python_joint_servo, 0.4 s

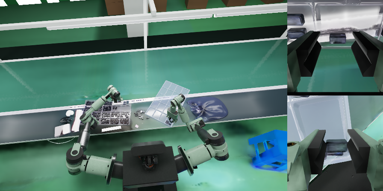R joints 139 -86 -95 -100 19 145 76, 390 -266 64, 3 -9 -100, -70 -71 4, 25. L joints 21 79 -41 -61 -49 90 136, 664 240 64, 24 -3 -97, 12 99 0, 37. Camera -186 23 1361, 56 -3 -83, -10 -100 -3
right.servo_j([2.424, -1.503, -1.657, -1.753, 0.335, 2.523, 1.319])
right.gripper.move(0.025)
left.servo_j([0.373, 1.376, -0.718, -1.069, -0.863, 1.578, 2.371])
left.gripper.move(0.037)

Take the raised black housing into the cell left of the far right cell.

right.servo_j([2.479, -1.527, -1.646, -1.629, 0.295, 2.465, 1.334])
right.gripper.move(0.020)
left.servo_j([0.373, 1.378, -0.715, -1.063, -0.862, 1.580, 2.370])
left.gripper.move(0.039)
